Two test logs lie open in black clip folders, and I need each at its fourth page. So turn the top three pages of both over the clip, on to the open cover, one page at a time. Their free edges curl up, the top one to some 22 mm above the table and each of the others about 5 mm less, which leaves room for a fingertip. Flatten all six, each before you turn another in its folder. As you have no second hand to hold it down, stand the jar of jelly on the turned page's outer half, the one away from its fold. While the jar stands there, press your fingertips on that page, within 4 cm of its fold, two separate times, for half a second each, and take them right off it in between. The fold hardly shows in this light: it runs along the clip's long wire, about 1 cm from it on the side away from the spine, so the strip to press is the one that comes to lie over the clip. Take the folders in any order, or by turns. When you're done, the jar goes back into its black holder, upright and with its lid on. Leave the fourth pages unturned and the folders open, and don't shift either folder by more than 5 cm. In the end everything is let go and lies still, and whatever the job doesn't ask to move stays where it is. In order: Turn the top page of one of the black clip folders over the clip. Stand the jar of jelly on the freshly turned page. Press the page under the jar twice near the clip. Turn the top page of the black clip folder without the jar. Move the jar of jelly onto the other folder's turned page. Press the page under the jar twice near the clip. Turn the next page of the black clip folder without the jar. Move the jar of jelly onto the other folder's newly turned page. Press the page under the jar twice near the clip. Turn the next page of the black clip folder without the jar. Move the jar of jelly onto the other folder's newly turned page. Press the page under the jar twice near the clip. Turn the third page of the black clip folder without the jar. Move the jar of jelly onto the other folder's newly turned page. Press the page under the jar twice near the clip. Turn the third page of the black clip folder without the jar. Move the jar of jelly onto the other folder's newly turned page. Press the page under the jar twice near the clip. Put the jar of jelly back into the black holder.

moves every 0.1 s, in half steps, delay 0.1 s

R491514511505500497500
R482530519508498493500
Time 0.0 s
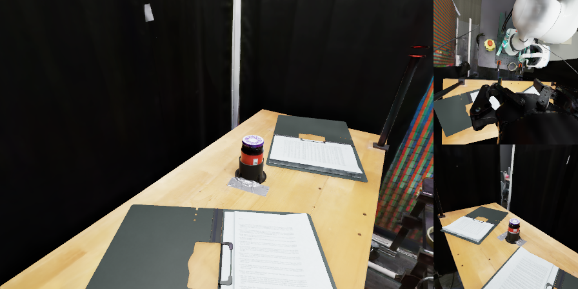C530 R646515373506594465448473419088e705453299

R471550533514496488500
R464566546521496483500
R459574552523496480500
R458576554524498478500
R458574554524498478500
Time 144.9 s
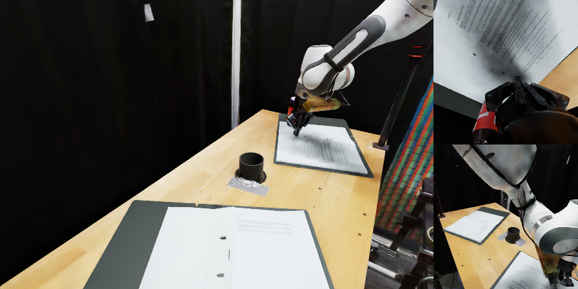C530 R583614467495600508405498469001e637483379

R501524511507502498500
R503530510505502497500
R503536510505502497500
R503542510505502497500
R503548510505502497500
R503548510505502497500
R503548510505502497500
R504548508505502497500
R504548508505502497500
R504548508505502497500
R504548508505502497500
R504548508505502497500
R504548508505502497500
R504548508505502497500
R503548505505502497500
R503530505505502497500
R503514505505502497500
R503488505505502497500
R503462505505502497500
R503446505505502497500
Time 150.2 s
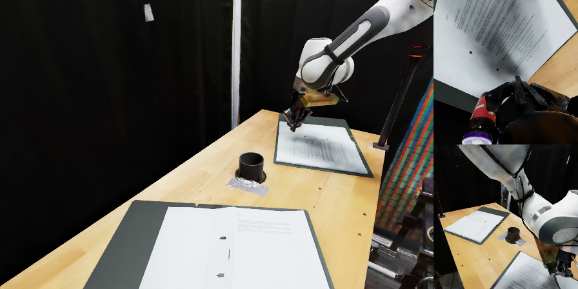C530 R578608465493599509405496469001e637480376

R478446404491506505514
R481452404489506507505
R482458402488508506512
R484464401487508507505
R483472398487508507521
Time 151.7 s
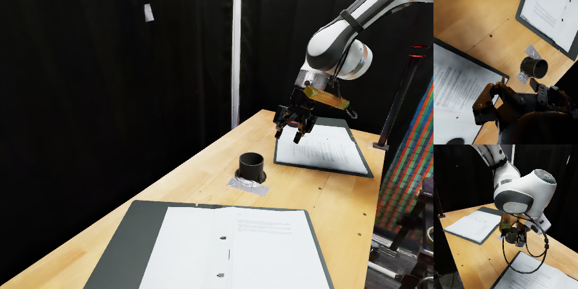C530 R556595414470593481408466480076e643463362

R501502412489506514508
R503504411489506514500
R506506411490506513500
R508506412490504513500e508480473
R509508413490504513500
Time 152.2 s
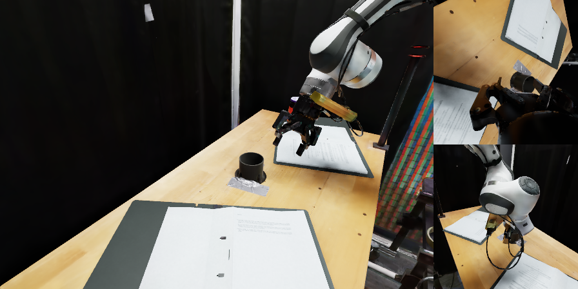C530 R551595396459586471412454487088e645461360

R511508415490506513500
R512510413491506511500
R514512414491506511500
R518514415493504509500
R520516416491504508500
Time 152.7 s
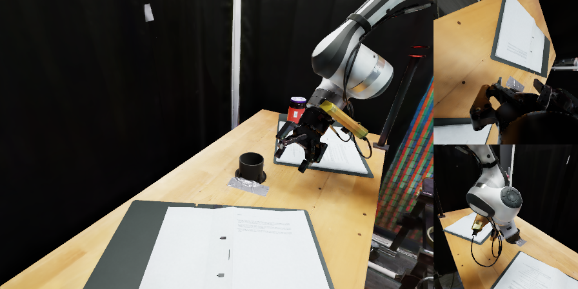C530 R547595379450578464417444494088e645459358

R521518418492504507500
R524520417493504505500
R524522417493504505500
R525526416493504505500
R527528417495504503500
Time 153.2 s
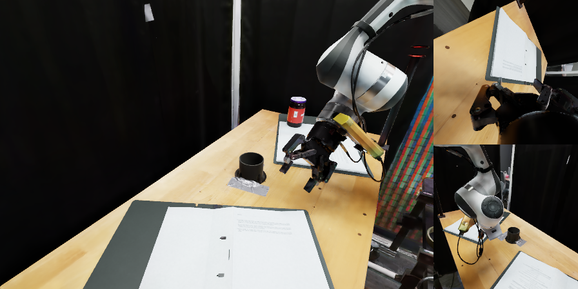C530 R546596360442569457423436501088e645459357

R526534421495504503500e488504499
R526536431496504502500
R523536447
R518542461498502499500
R515546474
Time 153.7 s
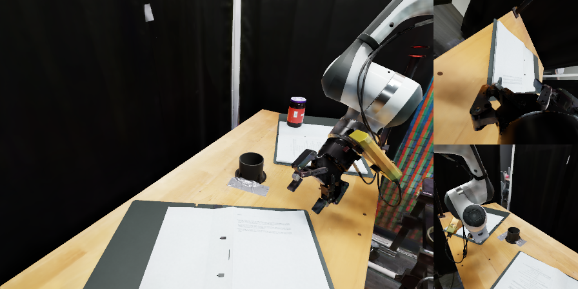C530 R547599346437564455427432506088e643460357

R515550484
R516550490
R512548497
R510546503502500494500
R509544505502500494500
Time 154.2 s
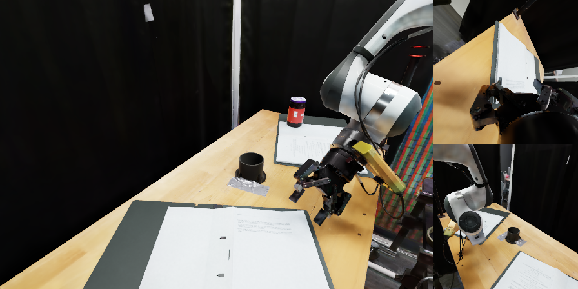C530 R547603342436562454428431507088e641462360

R511546509503502492500
R514548508503502492500
R514544508505502494500
R513538505505500494500
R515532507503500492500
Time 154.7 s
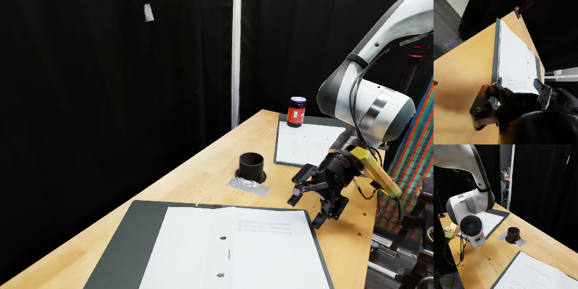C530 R546606342436561454428431507088e640465363

R515530507505500491500
R515528507505500491500
R516528505505500491500
R513522503503500492500
R509516502
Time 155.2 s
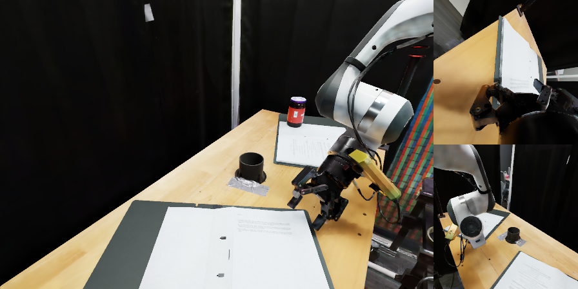C530 R547608343437563455427432507088e639466364

R504508501
hold
hold
hold
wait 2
R502498501500500500460
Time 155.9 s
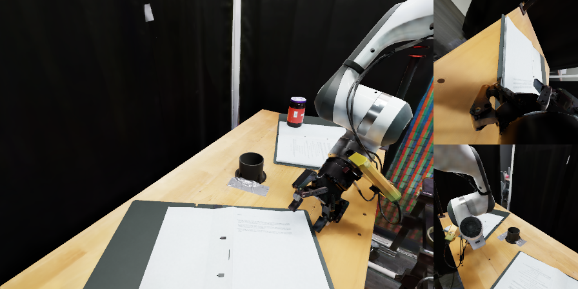C530 R548610343438565455426433506088e638467364

R502498501500500500460
R502498501500500500460
R502498501500500500460
R502498501500500500460
R502498501500500500460
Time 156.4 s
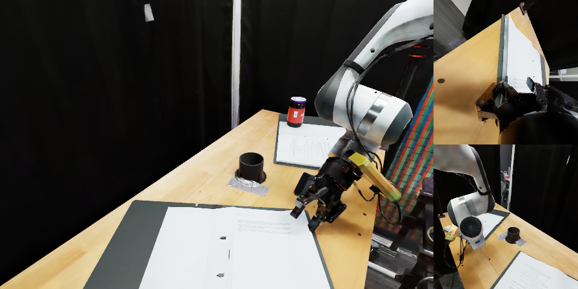C530 R548610343438565455426433506052e638467364

R502498501500500500460
R502498501500500500462
R500498500500500500471
R500498500500500500480
R500498500500500500490
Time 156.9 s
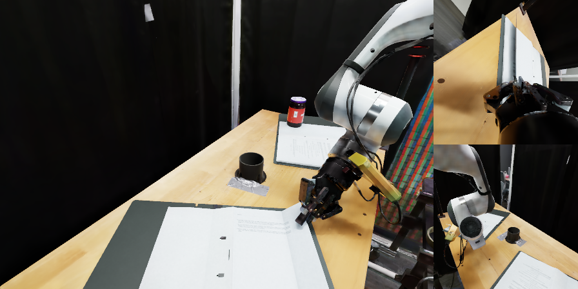C530 R548610343438565455426433506011e638467364

hold
hold
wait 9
R499484504500500497499
R497470508499500494499
R491456508499500492499
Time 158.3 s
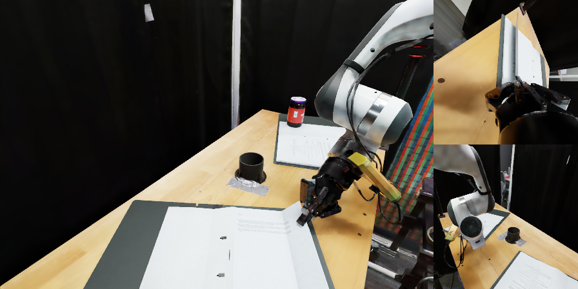C530 R548609343439565455425434506002e639466364

R487444507499502489499
R483440502498502486499
R481440498498502483499
R479440494499502479499
R475442493498502476499
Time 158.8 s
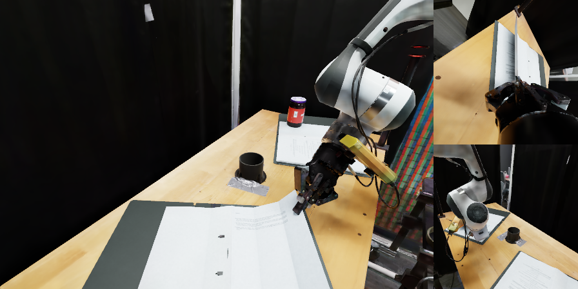C530 R545601345443568454421439506002e640461357

R468440493500502474499
R462440490498502473499
R457442490497502472499
R454442487495502471499
R447444487492500471499
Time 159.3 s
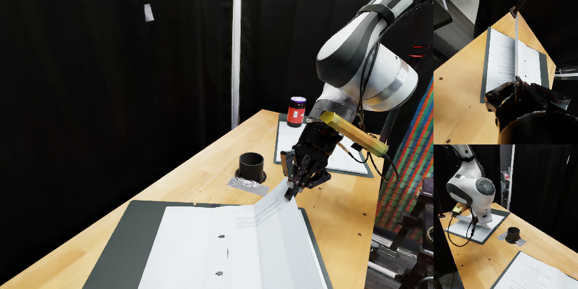C530 R538590345455577455412453507002e641456348

R443446486492500471499
R433450485492500468499
R425456485490500467499
R417464486490500464499
R409476490488500463499
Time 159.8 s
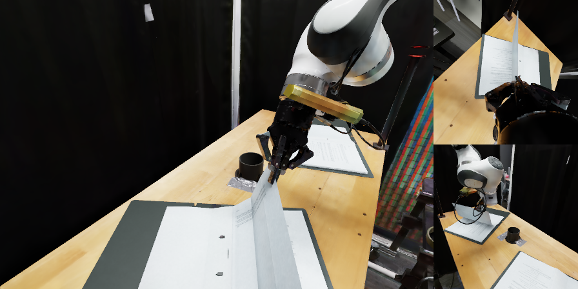C530 R527579345470584456405470507002e638457345

R402492492489500466499
R397504496487500467499
R394518496488500470499
R391526496488500473499
R390538498489500479499
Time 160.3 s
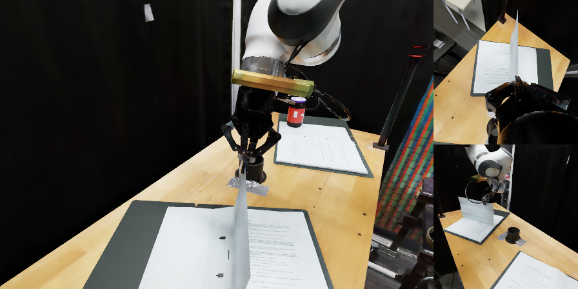C530 R511574346485588454401487509002e627466349

R392546499489500481499
R400554498491498485499
R406558497493498487499
R421556497493498489524
R435554495495498491524
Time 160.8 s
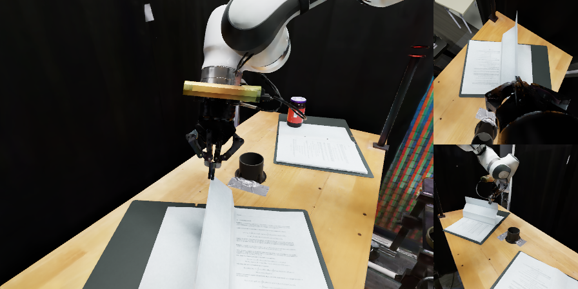C530 R494579347491587452401495509003e612482352

R448546495495498493540
R455540496495498493538
R467510510497498495537
R474484523497498495529
R484460543498498496530
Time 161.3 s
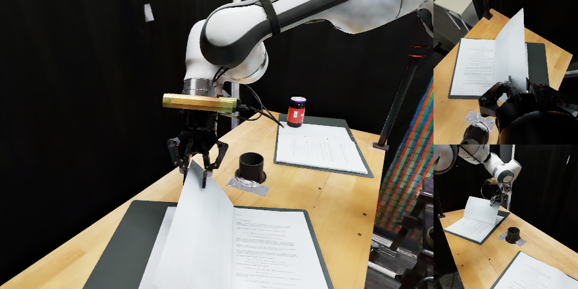C530 R486584348492587451401496509043e605495352

R491446554499496494521
R511460564502492497516
R530482569504490498507
R542502566504486498500
R556514564506482499500
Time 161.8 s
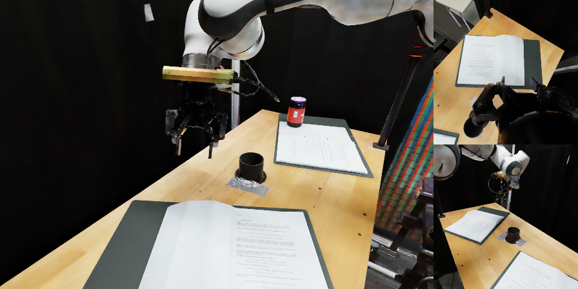C530 R486574361492588453400496508072e605498354

R565512563506478499500
R570510560507478501500
R578508559507476501500
R581506558508476499500
R581506558508476499500
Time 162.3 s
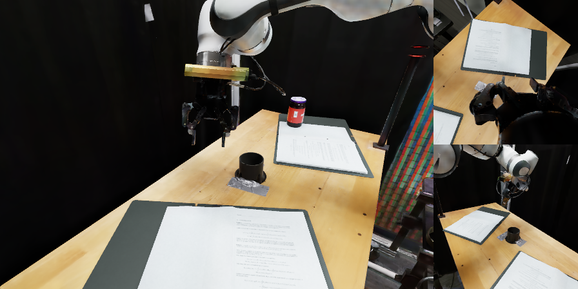C530 R494576376494590458400493500072e608496359

R580508557508478499517
R580510557507478501517
R578510556507478501514
R577510558509478502505
R576512559509478502500
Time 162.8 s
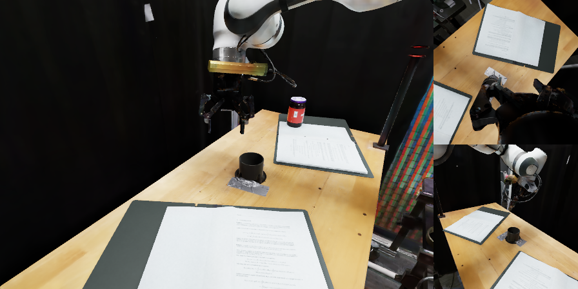C530 R506576391497593463401493490088e613490362

R572512557509478502500
R571512558509478502500
R570512560509478505500
R568510559509478505500
R571510558508478503500
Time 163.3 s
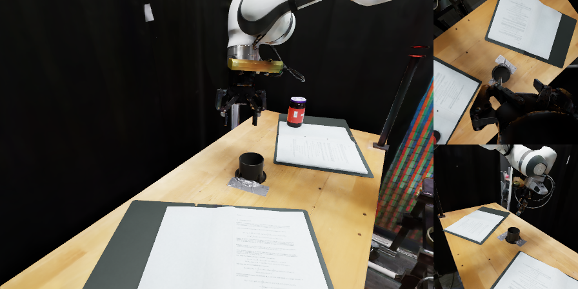C530 R517577405498595468402492480088e618486365

R573510559509478502500
R570510557509478502500
R568510559508478503500
R568510559508478503500
R567510557508478503500
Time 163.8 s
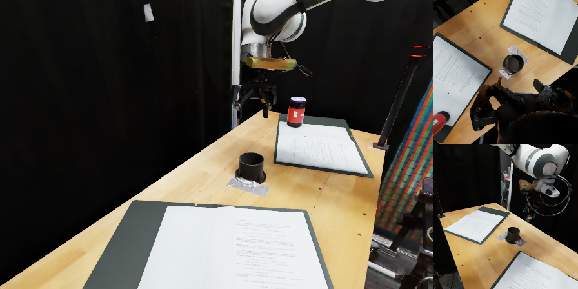C530 R529577419499597474405491470088e623483368

R566512559509478505500
R566512559509478505500
R565512556508478503500
R567510557509478502500
R566510559509478502500
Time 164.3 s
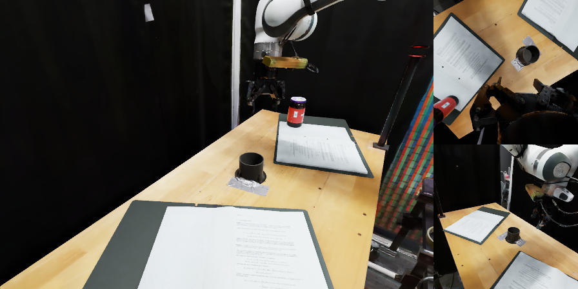C530 R540578434499598480408491461088e628481371

R562510556508478503500
R561510558508478503500
R563510559508478503500
R563512559508478503500
R563512559508478503500
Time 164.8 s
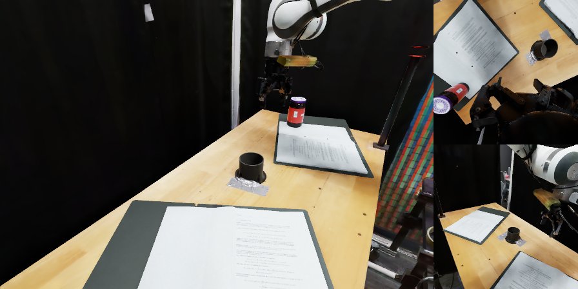C530 R551578448498599486413492452088e632481373

R562512561508478503500e513494505
R560512560509478502500e513496505
R556512559508478503500
R551512555506478505500
R553512559506478505500
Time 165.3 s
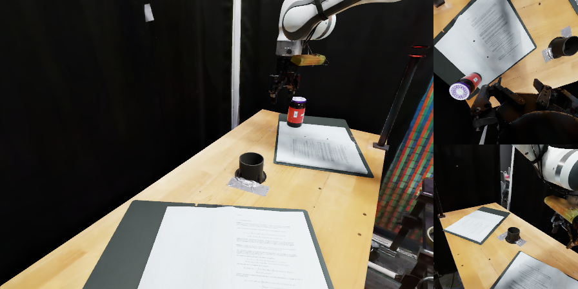C530 R563578462498600493418494443088e635481376

R555514563508478506500
R554516567509478505500
R553520569508478503500
R551522568508478503500
R547524573508478503500
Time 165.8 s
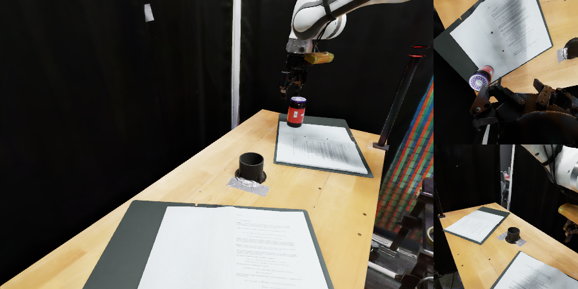C530 R574578475495600499423496436088e640481379

R545524576509478505500
R544522577509478505500
R527522557506482502500
R522520553506482502500
R516520548506482502500
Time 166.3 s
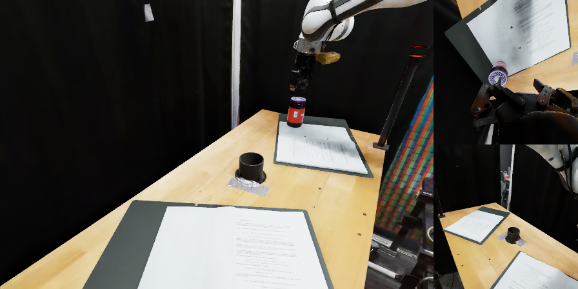C530 R585579487493600503429498429088e644484383

R514520547506484502500
R512520540503486502500
R510520536503488502500
R507520531502488501500
R503520528502488501500
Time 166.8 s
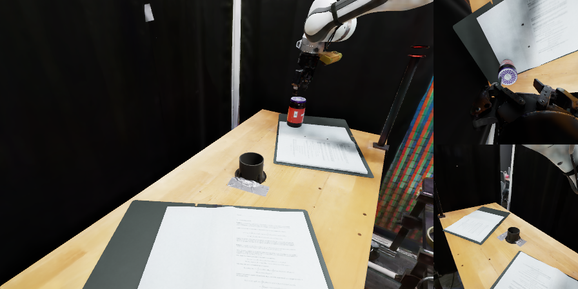C530 R589579494492600506433499426088e646486385

R503518525502488501500
R503518522502488501500
R504518521502490501500
R504518521502490501500
R501518518502490501500
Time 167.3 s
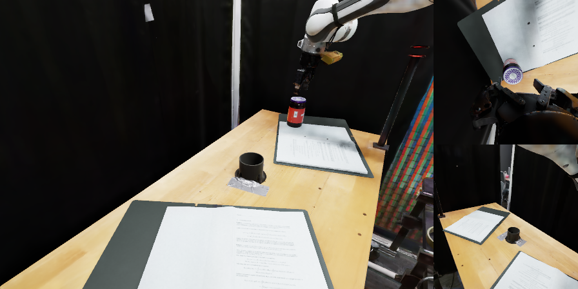C530 R591579497492599507434500425088e646488387

R496518515502490501500
R494520511500492500500
R491520508500492500500
R492518507499492502500
R491518505499492502500
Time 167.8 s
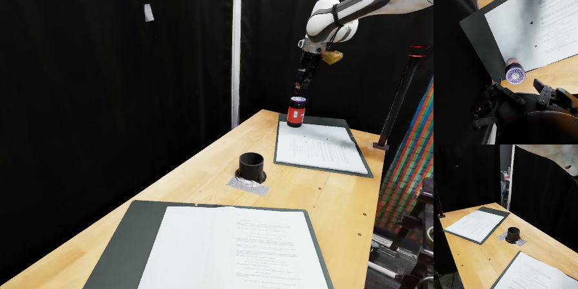C530 R592579499491599508435501424088e647489387

R492516504499494502500
R493512502
R494504501
hold
R500496497
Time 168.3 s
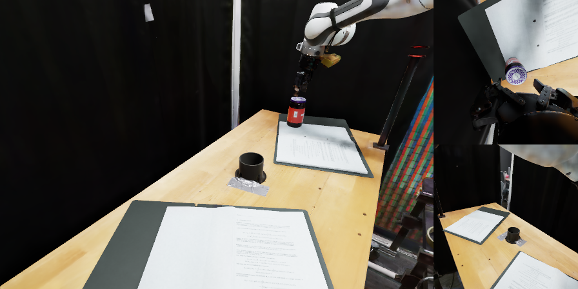C530 R591582500491599508438500422088e646492388

R501496496
R502498494
R502498494
R502498494
R502498494
R502498494
R501498496
R501498496
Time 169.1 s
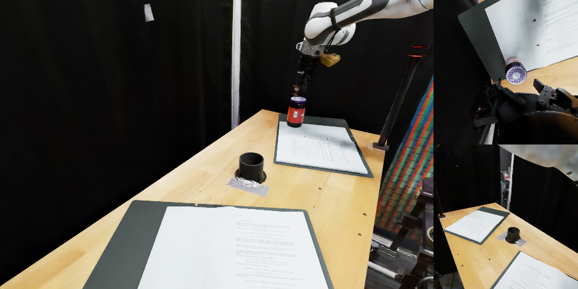C530 R591582500491599508438500422088e646492388

R501498496
hold
hold
hold
hold
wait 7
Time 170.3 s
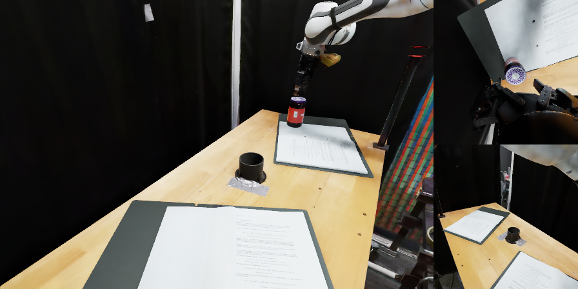C530 R591581499491599507438500422088e646491388

hold
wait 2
R499518504
R499536504
R499554507
R496564512
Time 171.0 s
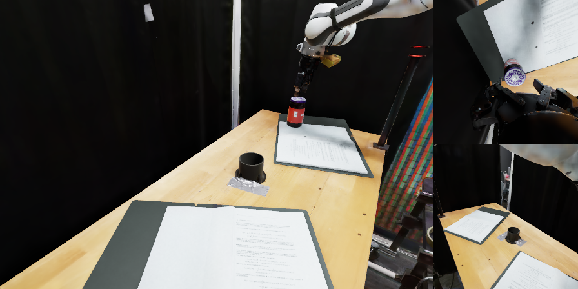C530 R592583498491599506438499422088e646491388

R495566516
R494552518
R494544521
R494536521
R494532521
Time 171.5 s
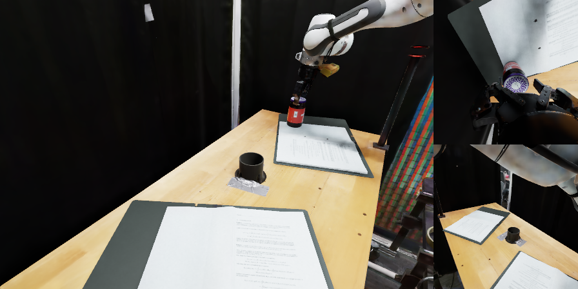C530 R592592498491599505437498422088e646494390

R494528521
R494528521
R494528521
R494530521
R494532521
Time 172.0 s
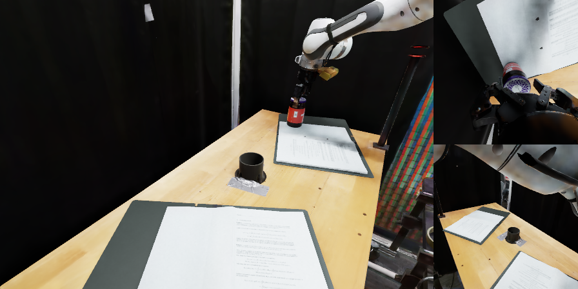C530 R592595498491599505437498422088e646496390

R494526521
R494520521
R494516521506498499460
R496512522506498499460
R495510519506498499460
